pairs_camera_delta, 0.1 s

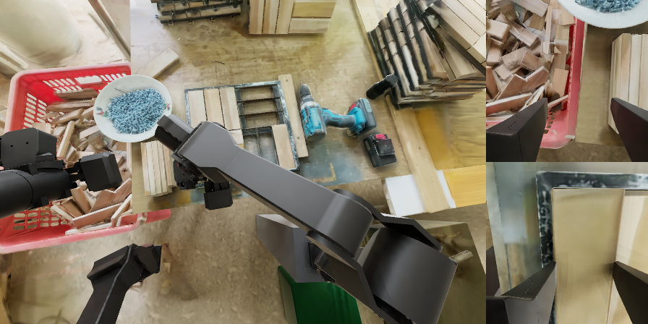R -73 26 498, -8 18 98, -16 -97 16, 40. L -320 27 374, -14 -10 99, 97 -23 12, 50. Camera 537, 7 -23 -97

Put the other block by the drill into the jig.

R: position x=+0 y=+2 z=+5 rotation rx=-0.3 ry=-0.1 rz=+0.0 grip=-11 | L: position x=+0 y=+0 z=+0 rotation rx=+0.0 ry=-0.1 rz=+0.0 grip=+1
